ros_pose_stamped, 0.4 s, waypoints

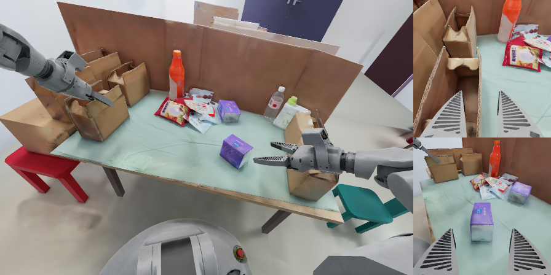R 400 -360 147, 69 44 -57, 53 -85 0, 119. L 725 259 176, 55 -28 -79, -45 -90 1, 74. Base. Head -15 44. Camera 45 11 603, 69 -24 -69, -22 -97 12
right_pose: {position: {x: 0.4004, y: -0.3599, z: 0.1468}, orientation: {x: -0.852, y: -0.245, z: -0.444, w: 0.129}}
right_gripper: {position: 0.1188}
left_pose: {position: {x: 0.7255, y: 0.2594, z: 0.1765}, orientation: {x: 0.921, y: -0.215, z: 0.316, w: 0.078}}
left_gripper: {position: 0.0745}
base: {forward: 0.0000, left: 0.0000, turn_left: 0.000}
head: {pan: -0.255, tilt: 0.776}

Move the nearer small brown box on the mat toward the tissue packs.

right_pose: {position: {x: 0.4003, y: -0.3599, z: 0.1468}, orientation: {x: -0.852, y: -0.245, z: -0.444, w: 0.129}}
left_pose: {position: {x: 0.7461, y: 0.2497, z: 0.1401}, orientation: {x: 0.922, y: -0.216, z: 0.314, w: 0.074}}
left_gripper: {position: 0.0512}
base: {forward: 0.0000, left: 0.0002, turn_left: -0.001}
head: {pan: -0.255, tilt: 0.774}
